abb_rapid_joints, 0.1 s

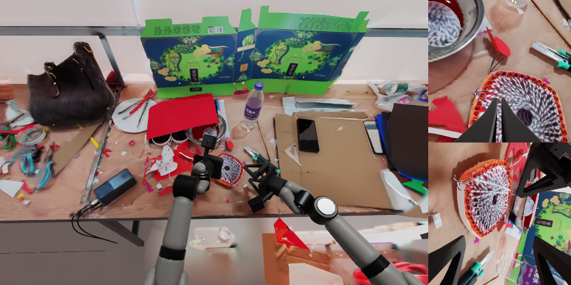R joints -13 42 -29 -105 -54 -19 -21, 573 -55 74, 60 66 -46, 31 34 89, 67. L joints -8 4 -10 -101 11 57 -15, 643 50 54, 64 -46 -61, -41 -88 23, 4. Torso joints 600. Base. Camera 248 97 790, 54 -4 -84, -4 -100 3
T_ROB_R: MoveAbsJ [-12.9,41.7,-29.0,-105.4,-54.2,-18.5,-20.6], vmax, fine, tool0;
T_ROB_R: g_MoveTo 67.3;
T_ROB_L: MoveAbsJ [-8.2,4.0,-9.7,-100.9,11.5,57.1,-15.1], vmax, fine, tool0;
T_ROB_L: g_MoveTo 4.1;
Set_torso [600.0];
Set_base [0.0,0.0,0.0];

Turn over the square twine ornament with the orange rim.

T_ROB_R: MoveAbsJ [-12.8,39.5,-29.3,-102.9,-56.4,-19.3,-18.9], vmax, fine, tool0;
T_ROB_R: g_MoveTo 67.7;
T_ROB_L: MoveAbsJ [-9.5,3.5,-9.7,-96.6,10.6,54.2,-16.4], vmax, fine, tool0;
T_ROB_L: g_MoveTo 4.4;
Set_base [-0.1,0.1,0.0];
